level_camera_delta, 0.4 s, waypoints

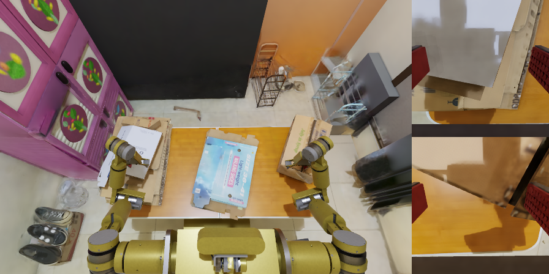R 475 1152 359, 2 100 2, 100 -2 -3, 83. L -397 1155 374, 1 100 4, 100 -1 1, 83. Camera 1323, -2 90 43, 100 2 0

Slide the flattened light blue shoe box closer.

R355489522524504505500 L417508632537512496500
